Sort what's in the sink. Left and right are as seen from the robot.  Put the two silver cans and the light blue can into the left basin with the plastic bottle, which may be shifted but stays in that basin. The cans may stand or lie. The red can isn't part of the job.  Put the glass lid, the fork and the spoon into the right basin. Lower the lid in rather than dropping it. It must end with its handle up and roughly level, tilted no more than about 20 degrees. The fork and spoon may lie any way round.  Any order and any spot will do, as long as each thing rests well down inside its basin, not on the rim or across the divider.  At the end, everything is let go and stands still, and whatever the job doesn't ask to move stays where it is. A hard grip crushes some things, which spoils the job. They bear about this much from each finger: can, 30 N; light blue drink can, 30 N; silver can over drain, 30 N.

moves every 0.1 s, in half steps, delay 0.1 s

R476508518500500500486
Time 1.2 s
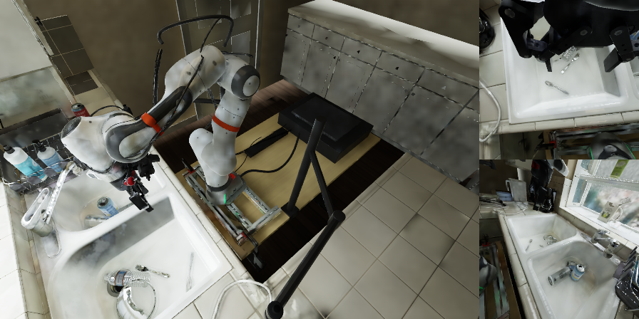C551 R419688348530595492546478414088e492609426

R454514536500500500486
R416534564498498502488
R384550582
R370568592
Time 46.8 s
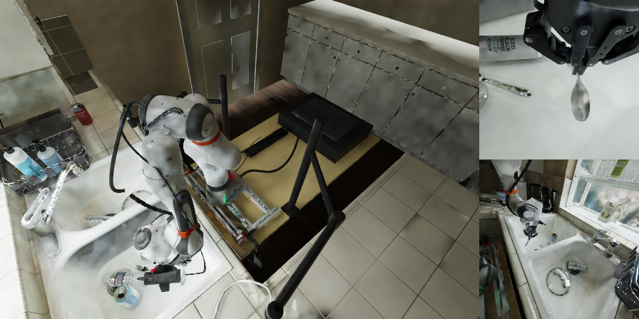C551 R440772319519598507402519498006e454612374

hold
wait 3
R490472508500502500495
R480442516500506500495
R458400536502510500495
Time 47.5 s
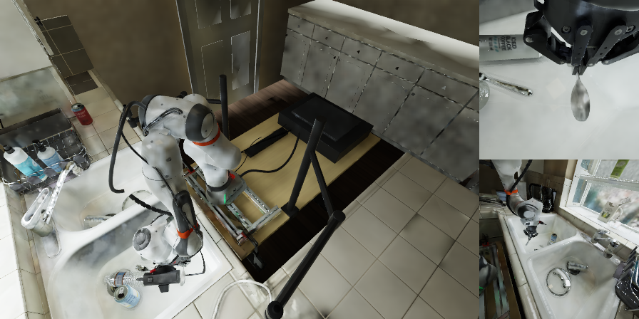C551 R439772319519598507402519499006e454611376

R440366554502516500495
R426344572500520500495
R420340588498522502495
R420346602498524504495
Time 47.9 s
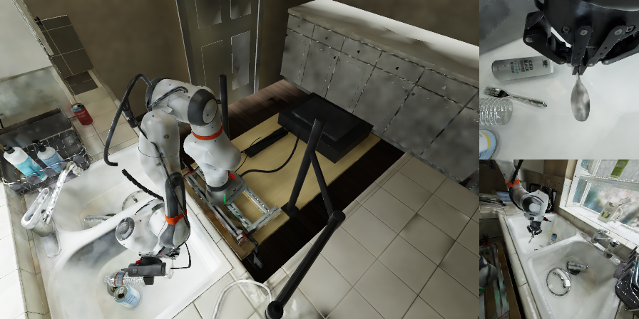C551 R426754325519598507402519506006e458606391

R422356608498526506495
R422370612496528508495
R422380614496530508495
R418396620496534512495
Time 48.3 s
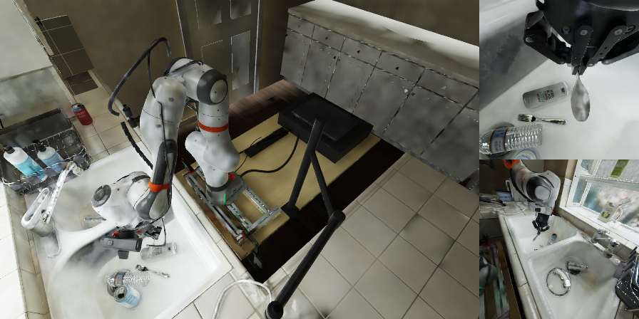C551 R410734340516599503403515519006e467604410

R414406622496538514495
R412428626494540516495
R410444630494544518495
R410474636496546522495
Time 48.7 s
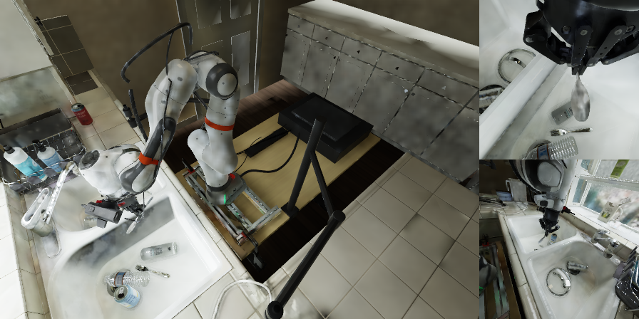C551 R393722358508600499408508538006e476605420

R412498638498546524495
R414534632500544526495
R418562626500540528495e492494462
R424590618502534526495e456488448
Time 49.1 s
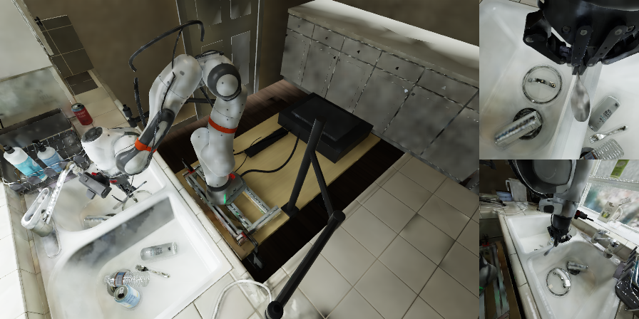C551 R378724380495600498418497557006e479605420

R428610612504530522495
R430626606508522518495
R430634600508516514495
R430642598510506510495
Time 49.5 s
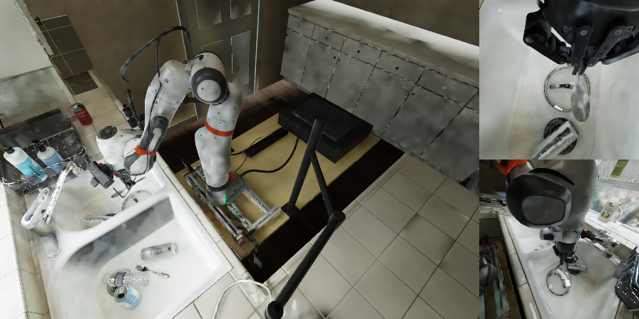C551 R367739397484599502427487567006e468604413

R428646598510500506495
R420644600512488502495
R412640600514482498495
R408630596516470492495
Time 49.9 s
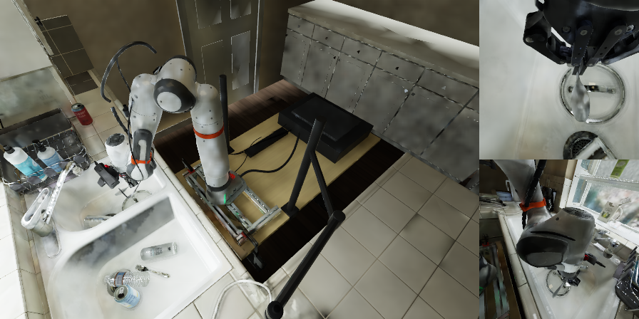C551 R358760414482598507425482563006e440610407

R406622586516460488495
R426604558512464488495
R446586532508470490495
R468570508504482494495
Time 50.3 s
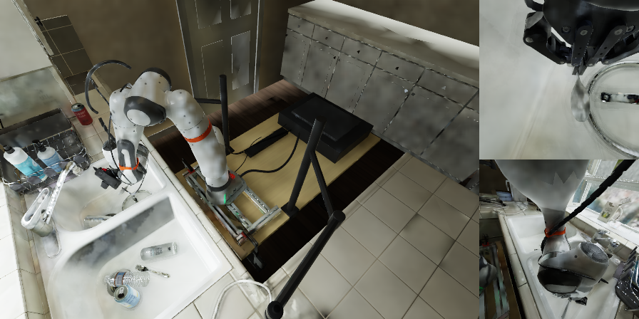C551 R349774424487598512415483549006e423618405

R480558496500490498495
R486536492500494502495
R490520494
R492508496
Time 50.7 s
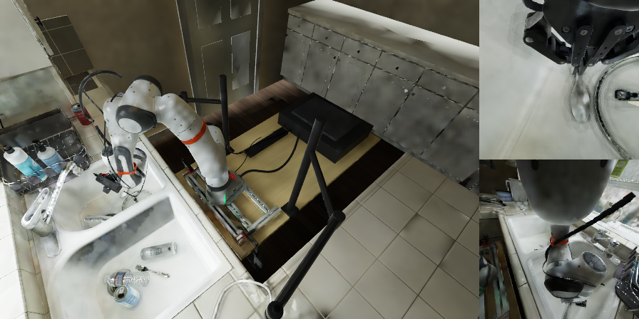C551 R348781424489599513413484546006e416624405

R492500494
R492498494
R496498494
R498500496
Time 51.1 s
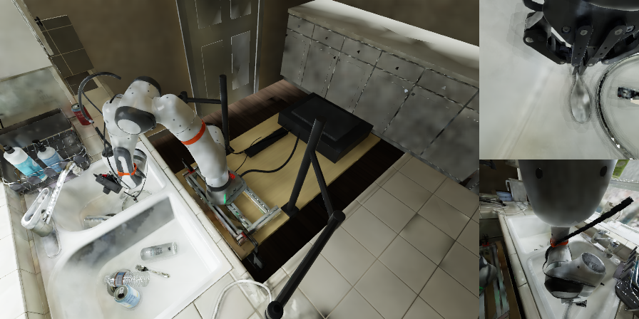C551 R347781424487598513412483545006e415624405

hold
hold
hold
hold
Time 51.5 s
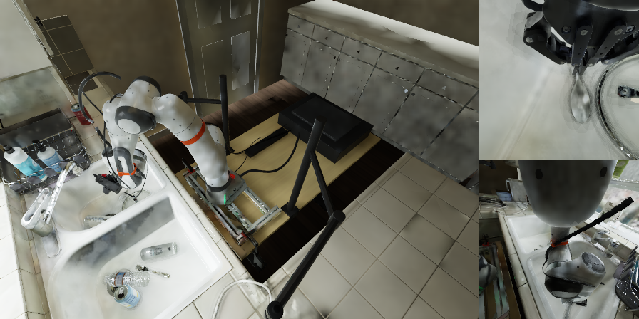C551 R347781424487598512412483545006e415624405

hold
hold
R502500498500500500521
R502500500500500500521
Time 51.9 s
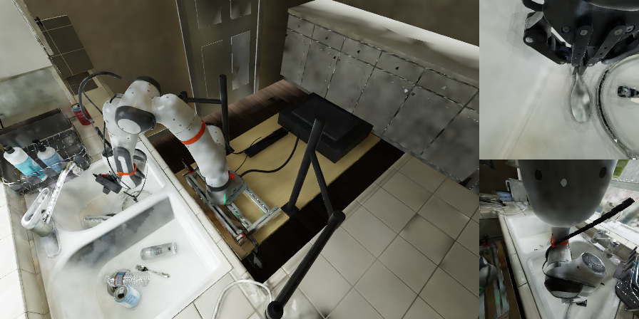C551 R347781424487598512412483545006e415624405

R502498500500500500520
R504498500500500500511
R506474496
R510448494
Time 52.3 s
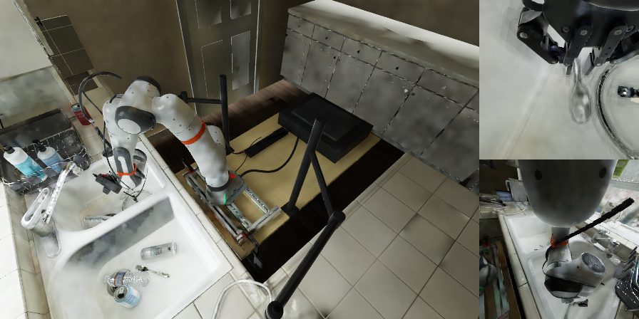C551 R347781424487598512412483545027e416623405

R538418482494510498500
R568392470490520496500
R604378448482538494500
R626372426476552494500
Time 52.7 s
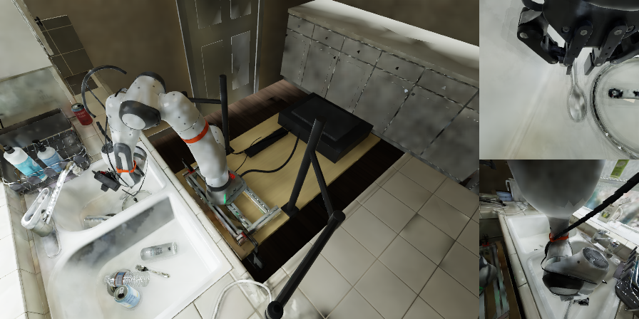C551 R352769420488599509418485555027e428616406

R624390406468566496500
R614412394462574498500
R582444396460572500500
R554468404462568502500
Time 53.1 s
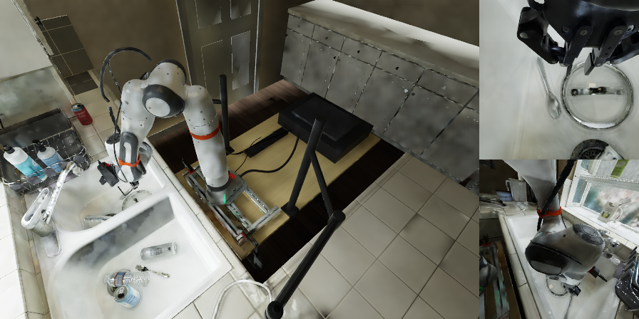C551 R364759408487599497438495579027e442608406

R526488418468560502540
R504498428474552504540
R486504440478544506540
R474510446482538506534
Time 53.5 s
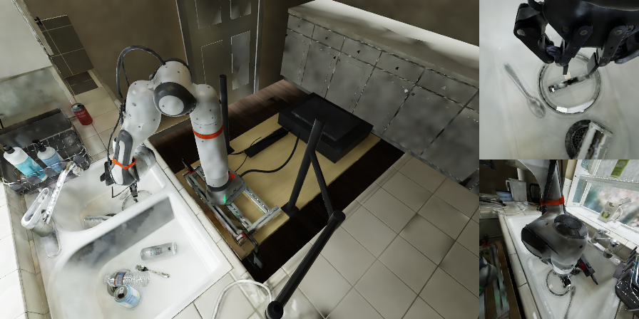C551 R367757397483597486464507593047e447607403

R460516450484536508525
R448520450484534508516
R434522446484534510507
R424526444484534510500
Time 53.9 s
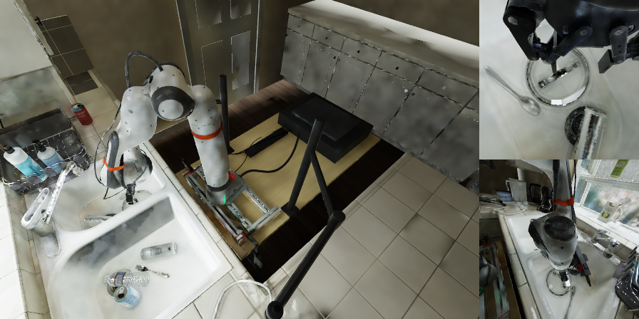C551 R363759390475595481482515597073e442609399

R404526436484534512500
R386528432484536514500
R368528430486532514500
R356526430488530514500
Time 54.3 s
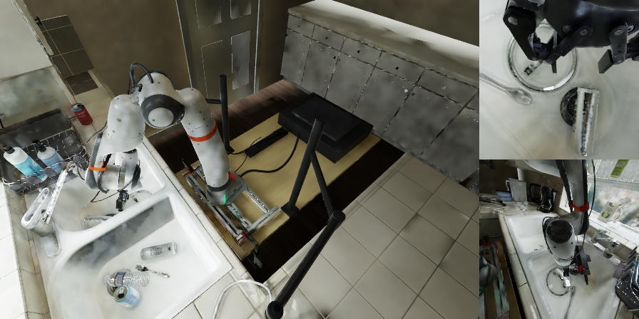C551 R352761381465591478499523597073e433613395

R366524440492520512500
R380522452494514510500
R414518472498508506500
R442510488500506504500
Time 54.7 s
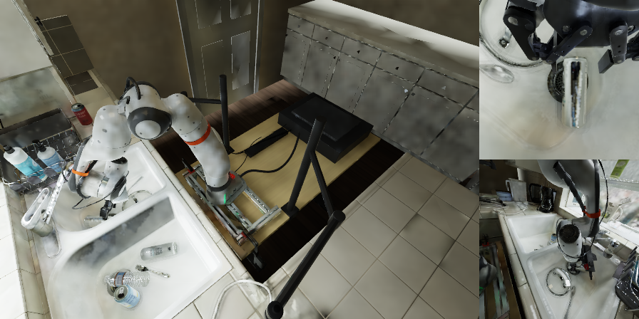C551 R337765373460589477505527596073e424619391

R462502496500504504500
R472496496
R476492496
R478490496
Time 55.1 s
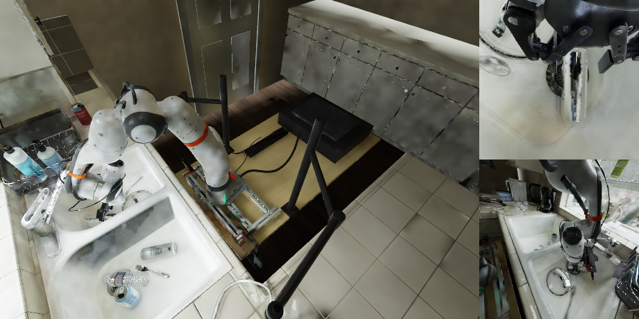C551 R334766373459589478506527596073e421622389

R482494496
R488498496
R494502498
hold
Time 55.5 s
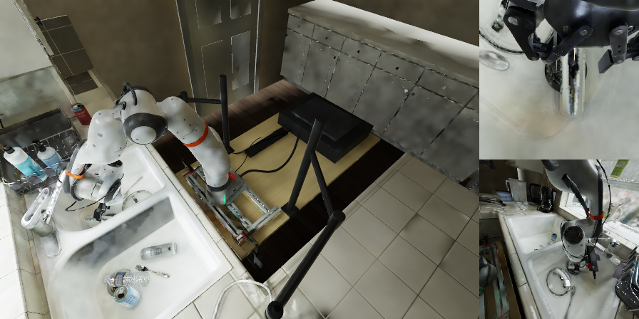C551 R332765373458588478506527596073e421622389

hold
hold
hold
hold
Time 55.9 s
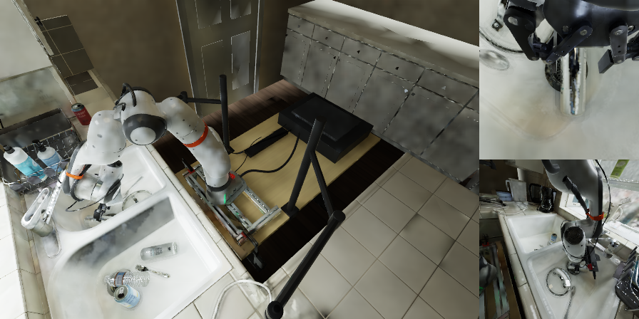C551 R332765373458588478507527596073e420623388

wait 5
R490526492
R480556486500498500500
R468578480
R460592480
R462584484
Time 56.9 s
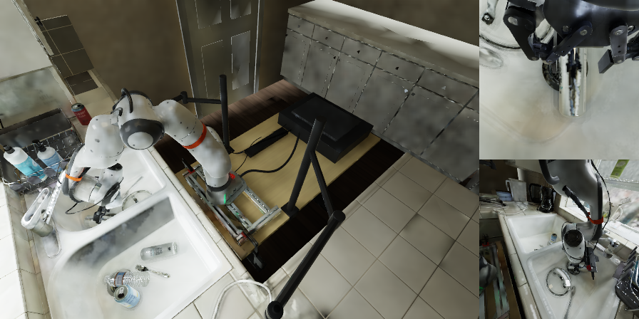C551 R330772370458588477507528596073e417627386

R464570488
R474546494
R482526496
R488512498500496502483
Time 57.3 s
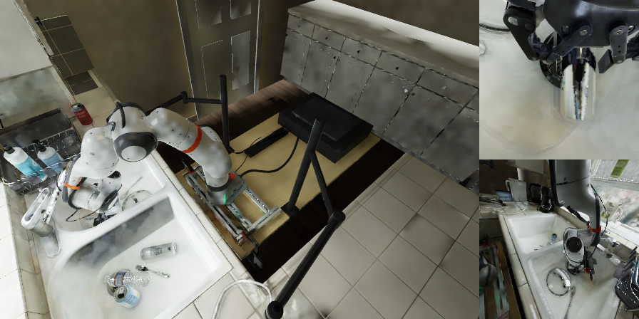C551 R326780369459588478507527596073e411634382

R492504498500496502483
R494502500500496502485
R496504500500496502495
R498506500
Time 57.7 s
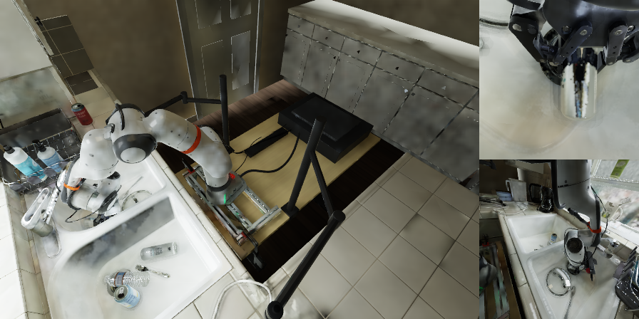C551 R325780369458588478506527596055e411634382

R500506500
R510486504
R522468508
R540434516
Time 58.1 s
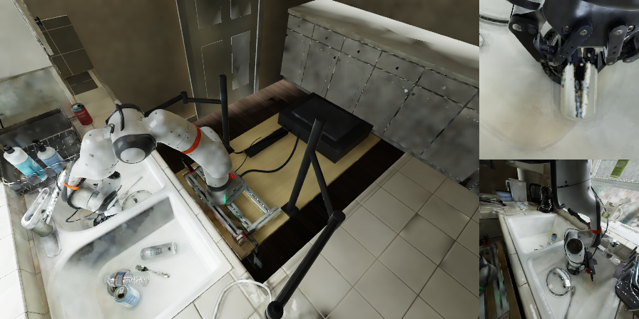C551 R325780369458588477505527596055e412632383

R560400524
R570382528
R574376530
R562404522
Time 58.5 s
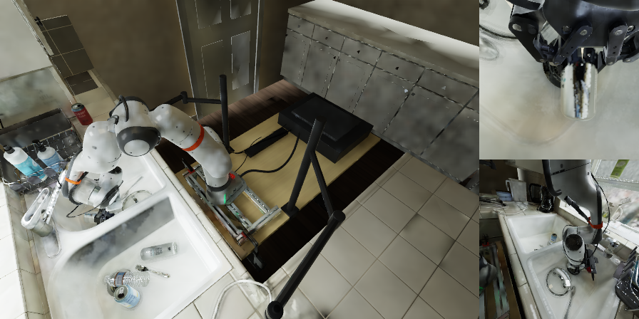C551 R330770372457588478505527596055e417627385

R550436516
R538464510
R528482510
R522490508
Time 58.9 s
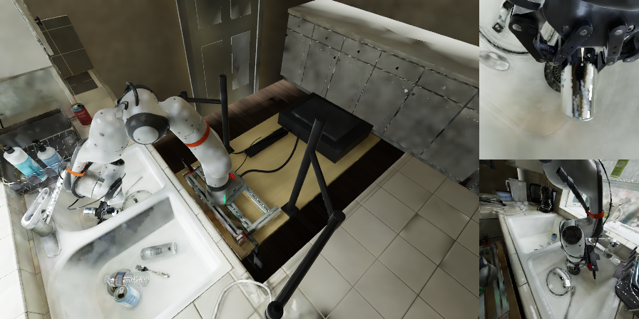C551 R334763373457587476504528596055e424620388

R518490506
R514486506
R508486504
R504488502
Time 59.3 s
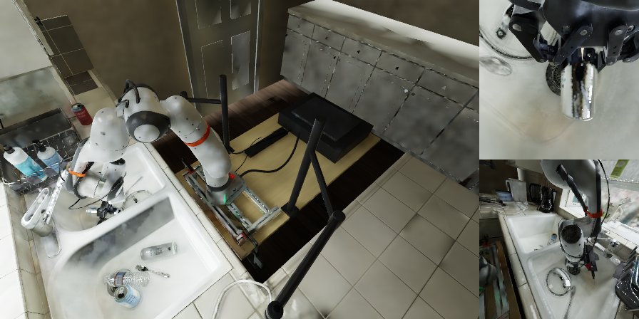C551 R336762373458588477505527596055e425619389

R502494502
hold
R500504500
R498506500
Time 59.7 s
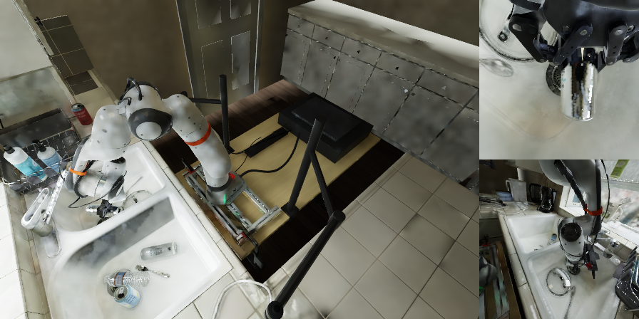C551 R336761374458588477505527596055e426618390

R498504498
R496504498
R496504498
R496504500
R496504500
R496504500
R518486516504494500500
R540470534508488502500
R570438548510476504500
R592406554510466506500
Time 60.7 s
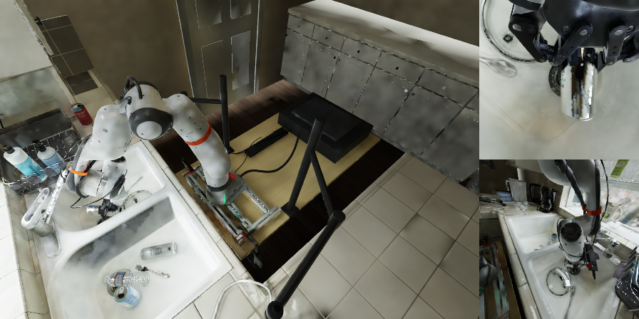C551 R339760377460589479500523597055e430616392

R594388542508458506500
R592382524504456506500
R590388500498454504500
R588396486496450502500
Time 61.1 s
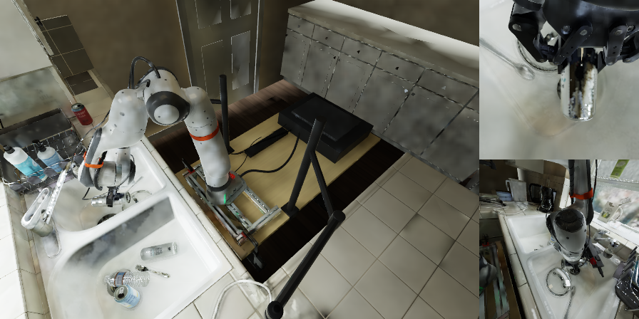C551 R348746382462590477478515596055e445608399

R590394472496440502500
R590390462498430500500
R592388444498418500500
R592390430500410502500
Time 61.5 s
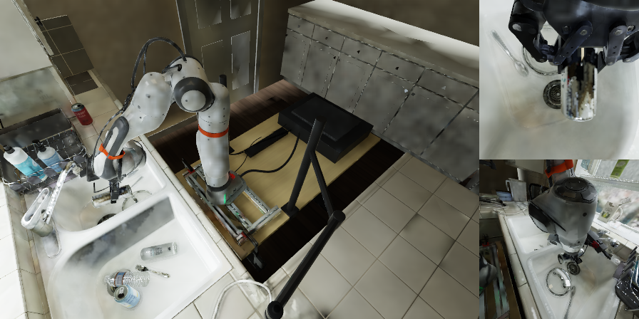C551 R357732377472590467446514583055e464604407

R590404414500404502500
R588420406500400504500
R584442396500398504500
R578458386500396504500
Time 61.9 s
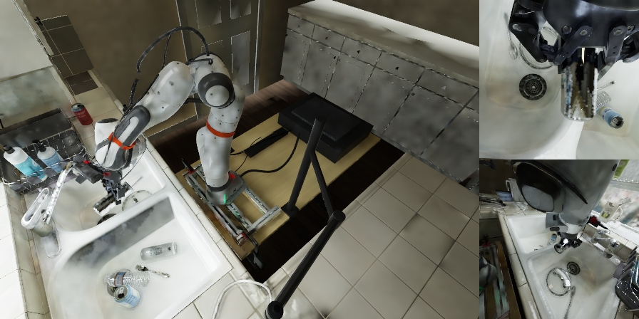C551 R370720364488591459413511549055e477604411

R578480380500396504500
R580496376498394504500
R584520374498394504500
R586540372498394502500
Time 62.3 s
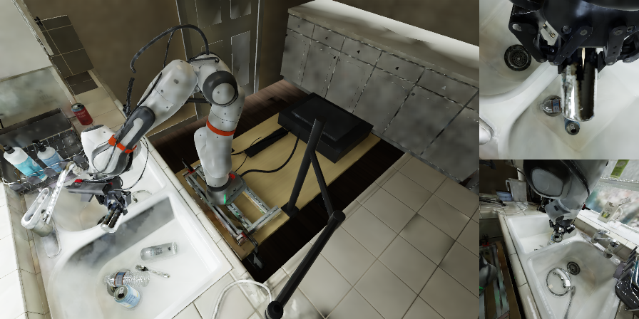C551 R383718347506591459400507500055e476604411

R590564374498394502500
R592580374498396502500
R594598380498400500500
R594608384496404500500
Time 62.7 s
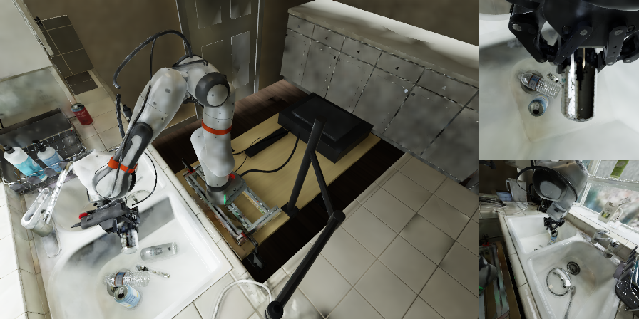C551 R398728329523592468413504451055e466604404

R590622392494410500500
R584632398492416502500
R582642404490422500500
R580648410490426498500
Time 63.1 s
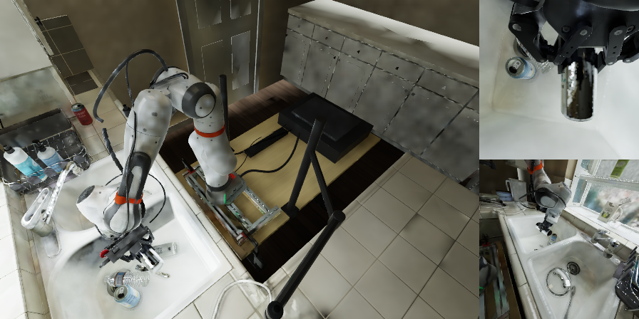C551 R412746316532593481443503418055e454607391

R576658418488432498500
R572664424488436496500
R560666436488442496500
R548666446490446496500
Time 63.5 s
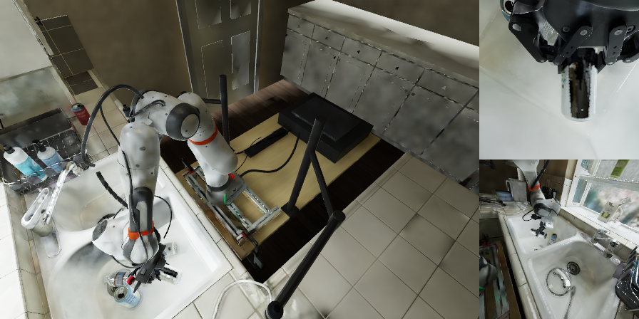C551 R424768307537592490474500403055e442616374

R526646462492458496500
R510626474494468496500e428594426
R498596482494480498500
R494574486496488498500
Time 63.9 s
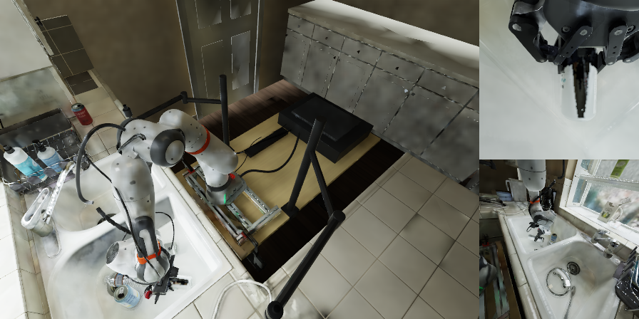C551 R429787304539592495491498400055e433628362

R492544490496494498500
R494524492
R494510494
R496504496
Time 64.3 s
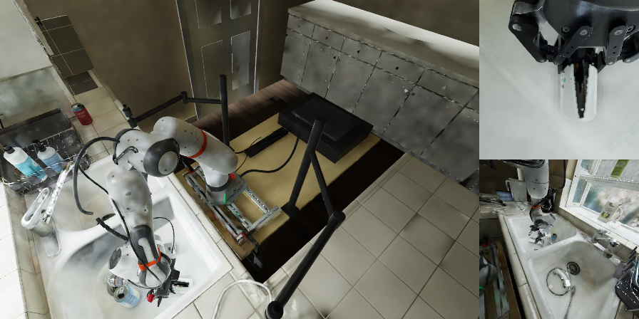C551 R428792303540592494492497400055e429633359

R496504498
R498504500
R498506502
R500504500
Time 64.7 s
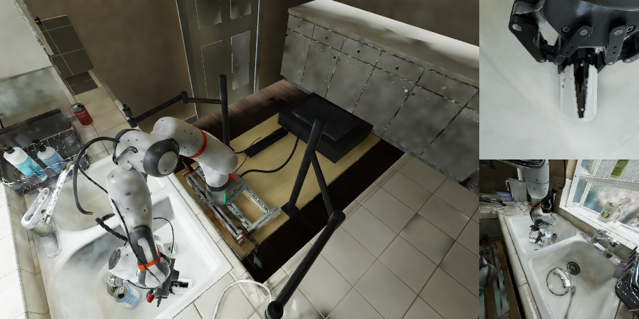C551 R428792303540592494493496400055e429633359

R500504500
hold
hold
hold
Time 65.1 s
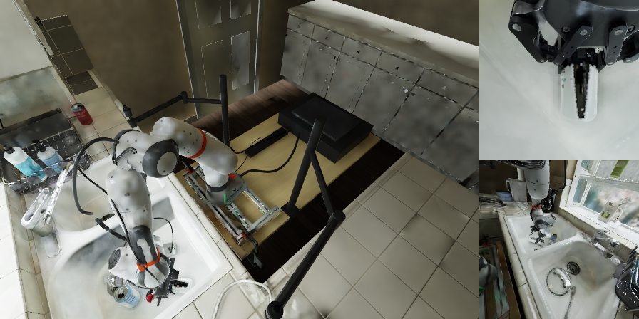C551 R427793303540591494494496400055e428633359

hold
R502500500500500498515
R502498500500500498515
R492478502500500498513
R482454502
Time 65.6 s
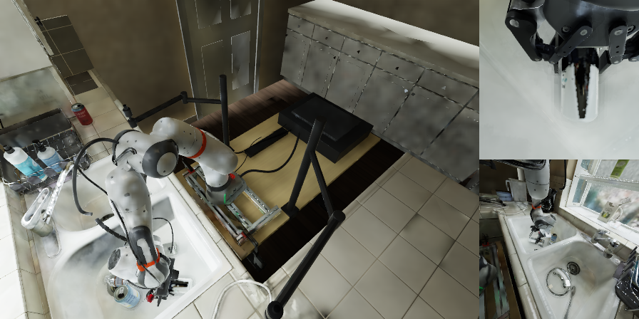C551 R427793302540591494494496400071e429633360

R462426506498504508500
R446400512496506518500
R424404548498514540460
R410416584500522558460
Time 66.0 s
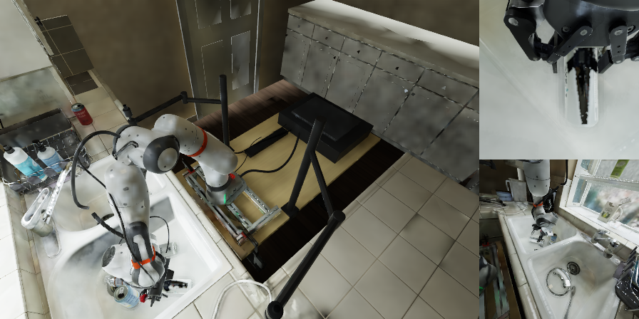C551 R419785301534594489491492401069e431629363

R416448610502524564460
R432472620504524560469
R458492598504520546479
R470506574502516536488
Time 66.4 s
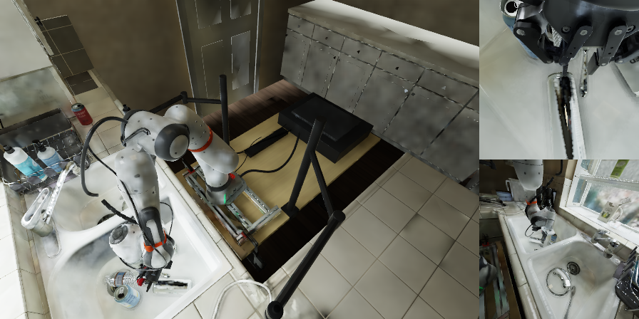C551 R405782315503599488482489402030e438622366

R486502542502510522500
R492496522500506514500
R496494510500504508500
R496492506500502506500
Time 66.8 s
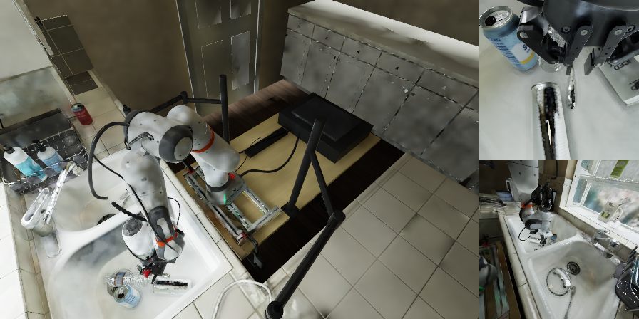C551 R404783319495599488480488403027e440621365

R498492506
R498492506
R500494506
R502494504
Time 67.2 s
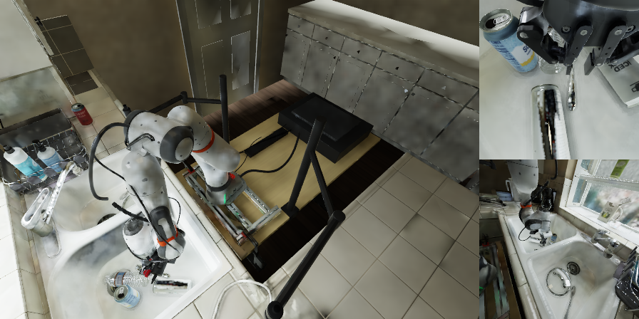C551 R403783320493599489480488403027e441621365

R502494504
R500494502
R500492500
R500494500
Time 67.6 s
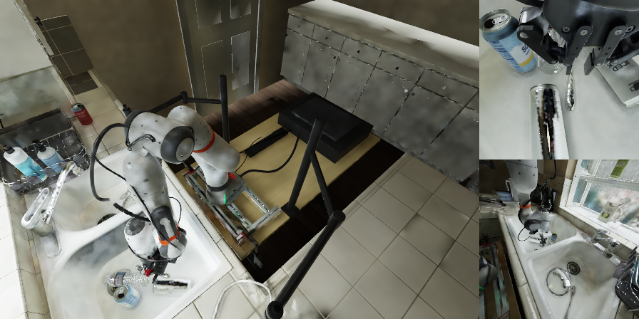C551 R403782320493599489480488403027e441621365

R502494500
hold
hold
hold
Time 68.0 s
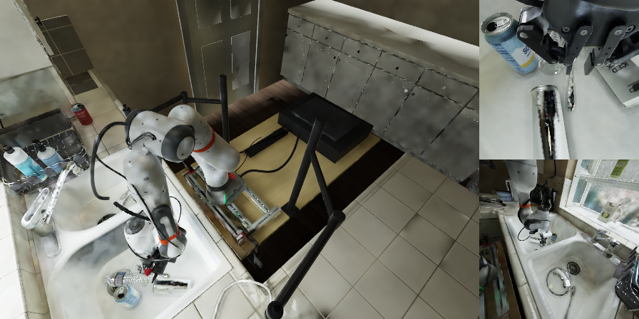C551 R403781320492599488480487403027e441621365

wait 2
R504526488502504494500
R506550476504508490500
R506568474504508490500
R500580472502506494500
R498576478
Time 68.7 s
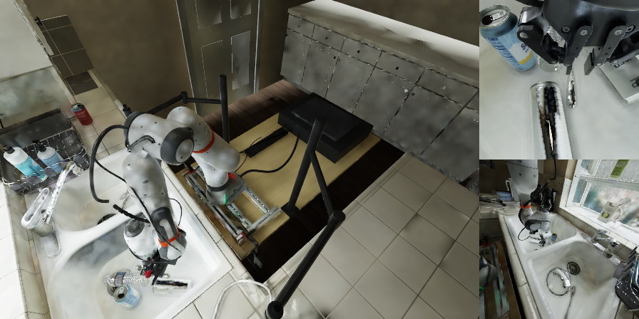C551 R405787319495599491477490403027e439624362

R494566482
R490556482
R488548482
R490536482
